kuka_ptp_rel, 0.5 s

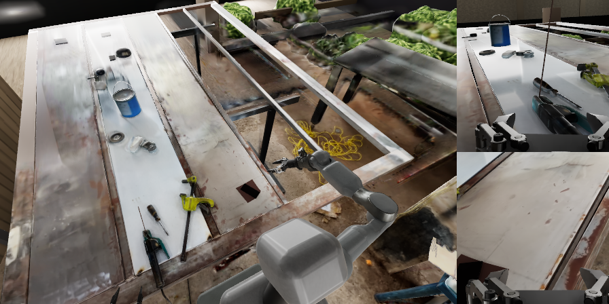R joints 55 8 -98 78 80 -28 -43, 585 -421 90, 57 53 -63, 52 -83 -22, 88. L joints 92 -69 -103 -118 -24 30 78, 293 447 143, 89 -38 -24, -40 -92 0, 89. Camera -13 156 1178, 58 -28 -77, -44 -90 0

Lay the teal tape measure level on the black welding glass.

R: PTP_REL {A1 -12.40, A2 -24.33, A3 21.86, A4 -7.74, A5 -20.48, A6 0.22, A7 -9.97}
R: GRIP(88.9)
